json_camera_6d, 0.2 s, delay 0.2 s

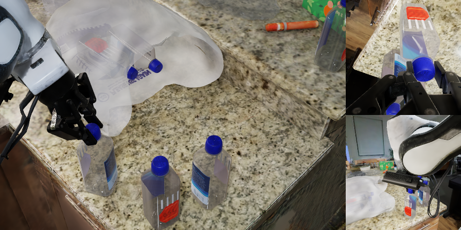R -148 30 876, 40 67 63, 20 -73 65, 31. Camera 845, 0 -67 -75
{"arm": {"position": [-0.148, 0.030, 0.876], "rotation": [-0.893, 0.132, 0.430, 0.204, -0.734, 0.648], "gripper": 0.031}}

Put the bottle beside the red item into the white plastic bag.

{"arm": {"position": [-0.123, 0.017, 0.875], "rotation": [-0.911, 0.089, 0.402, 0.214, -0.733, 0.646], "gripper": 0.000}}
